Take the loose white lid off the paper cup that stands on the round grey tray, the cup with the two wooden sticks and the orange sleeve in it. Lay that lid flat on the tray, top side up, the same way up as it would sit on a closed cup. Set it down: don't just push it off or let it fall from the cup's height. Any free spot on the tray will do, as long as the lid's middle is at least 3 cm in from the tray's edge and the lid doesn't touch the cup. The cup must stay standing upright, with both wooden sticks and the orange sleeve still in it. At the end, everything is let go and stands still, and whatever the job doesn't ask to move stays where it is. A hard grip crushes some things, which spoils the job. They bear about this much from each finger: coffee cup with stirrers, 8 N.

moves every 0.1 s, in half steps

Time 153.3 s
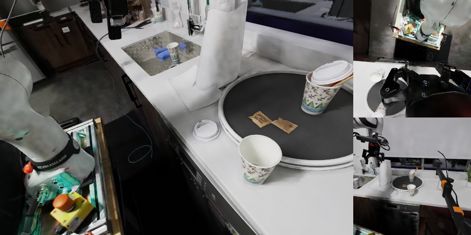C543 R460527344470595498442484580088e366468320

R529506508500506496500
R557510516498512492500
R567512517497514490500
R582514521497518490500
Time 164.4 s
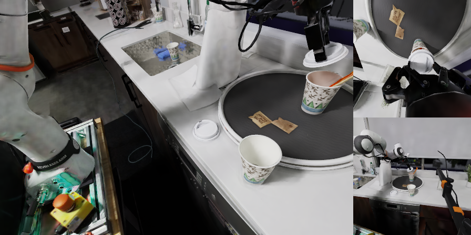C543 R586568366535591476555500583075e449491352

R506506504
R509502504
R511500504
R507498501
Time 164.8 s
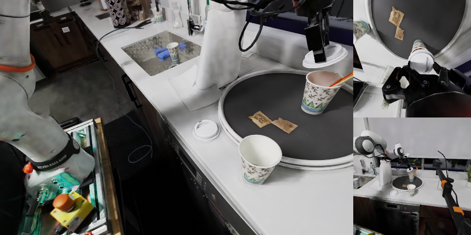C543 R587569366534591476556501583075e450492352

R504498500
hold
hold
hold
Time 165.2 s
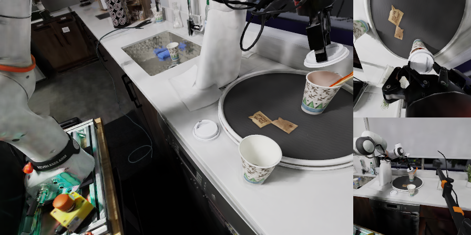C543 R588569366534591476556501583075e450493352

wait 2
R471502513505500506490
R443502524508500512490
R443500524508500512490
R426506526510500515490
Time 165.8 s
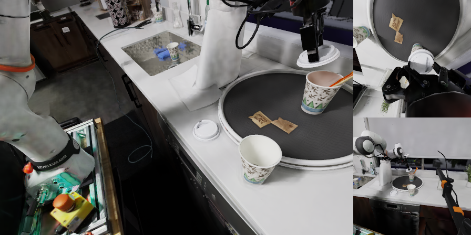C543 R584570370530593479556500583075e449492352

R411514527513500520490
R406520527515500521490
R411538523517500525490
R417554517518500527490
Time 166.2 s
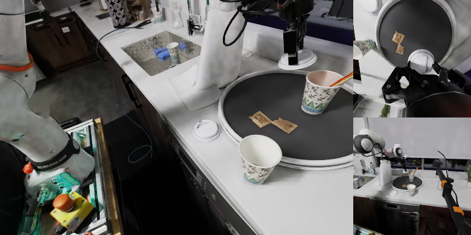C543 R575574375521597486556500583075e447490352

R428562512517500525490
R443574507516500523490
R455582505516500523490
R466584504514500522490
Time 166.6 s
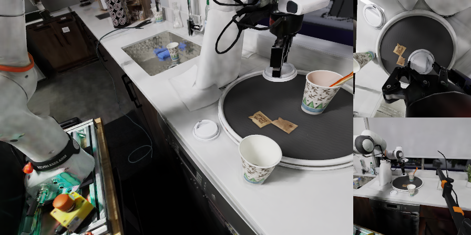C543 R566585377506600496555500583075e449491350

R476590501510502515490
R485590501505502511490
R492584502504502504490
R499562503
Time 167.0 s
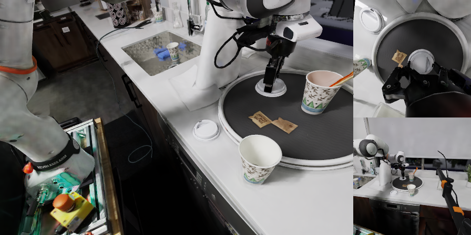C543 R563598378498600499555502583075e453495350

R503552501
R504544498
R504540498
R503538496
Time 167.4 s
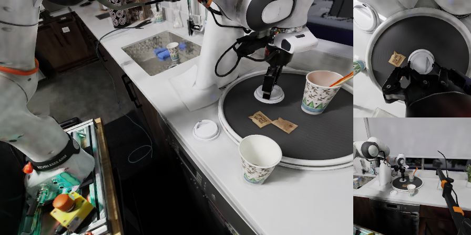C543 R563605378498600499555502583075e455498350

R501534497
R501530497
R501526497
R501524497
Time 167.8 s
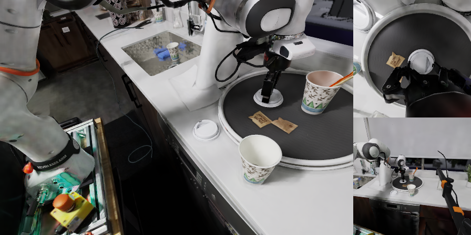C543 R563609378498600500555502583075e456499351

R501524497
R501522497
R501516497
R501512497
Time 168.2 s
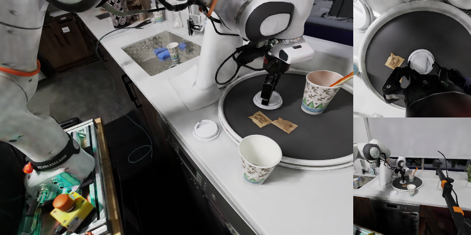C543 R563611378498600500555501583075e456500351

R500506496
R500506496
R498504496
R496500496
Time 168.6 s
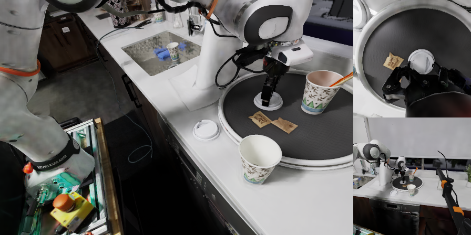C543 R564612378500600500555500583075e456500351

R496498496
R496498496
R496498496
R496498496
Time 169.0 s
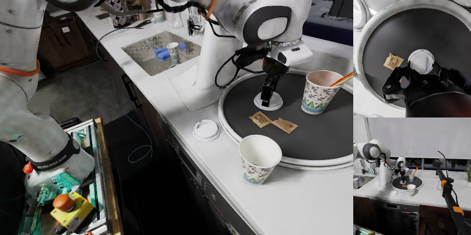C543 R563612378500600500555499583075e456500350

R496498497
hold
hold
hold
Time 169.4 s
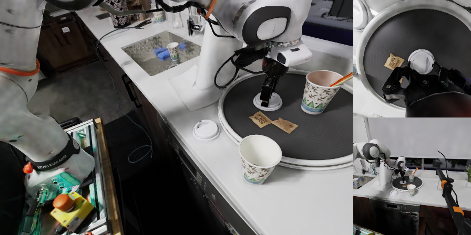C543 R563612378500600500556500583075e456499350

hold
R500498500498500501514
R500498500498500501513
R501498502498500501513
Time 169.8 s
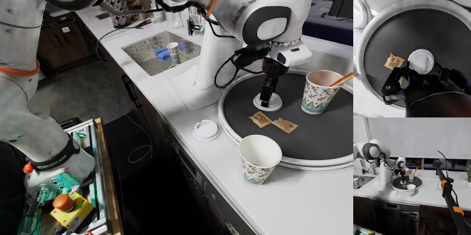C543 R563612377500600500556500583084e456499350

R501498502498500501508
hold
hold
hold
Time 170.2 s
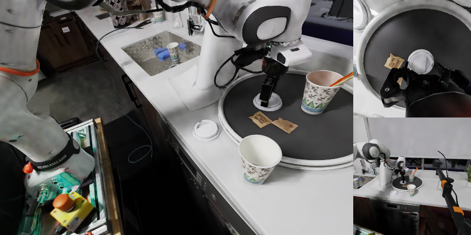C543 R563612378500600500556500583088e456499350

hold
hold
hold
hold
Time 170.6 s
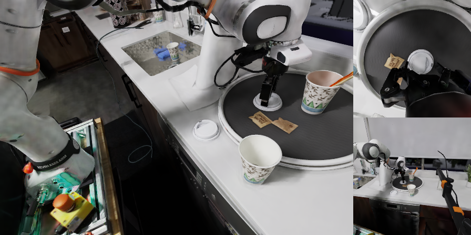C543 R563612378500600500556500583088e456499351

R501476497
R502452499
R492412497
R481380494
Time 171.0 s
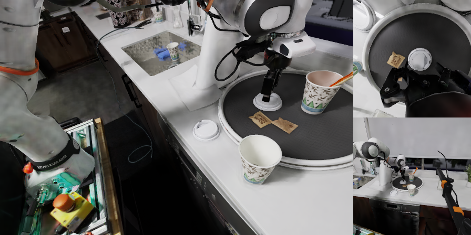C543 R563607378500600500556501583088e455498350

R461362489
R443356484
R446402487
R454450490
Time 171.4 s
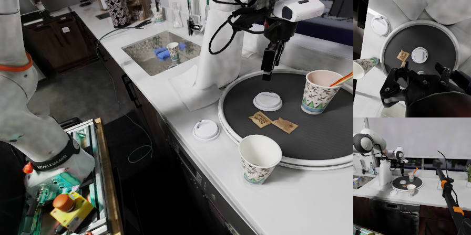C543 R559584376500600499556501583088e446488349

R468492494
R479514497
R487518500
R491514500
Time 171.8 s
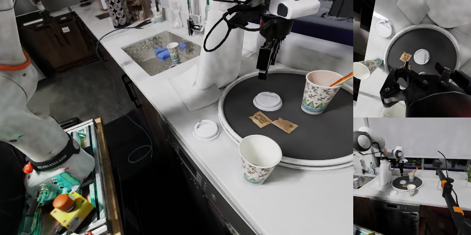C543 R556583375499600499556502583088e444485348

R498506501
hold
R504498503
R502496504
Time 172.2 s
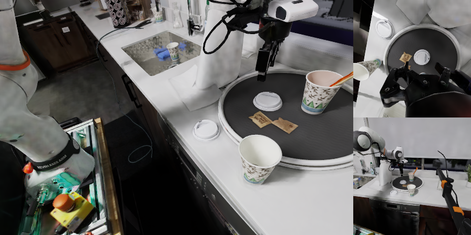C543 R556585375499600499556501583088e444485348

R501496502
hold
hold
hold
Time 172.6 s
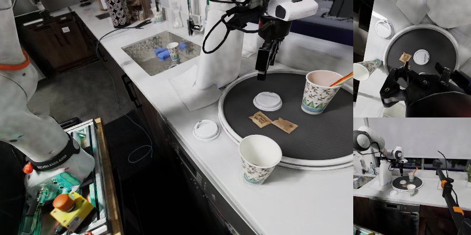C543 R556584376500600500556501583088e443485348

hold
hold
hold
hold
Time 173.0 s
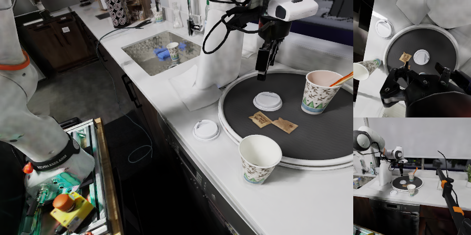C543 R556584375500600500556501583088e443485348

hold
hold
hold
hold
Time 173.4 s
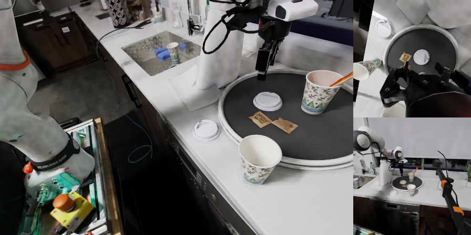C543 R556584375500600500556501583088e443485348

hold
hold
hold
hold
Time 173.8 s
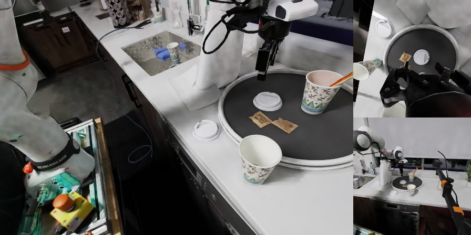C543 R556584375500600500556501583088e443485348

done
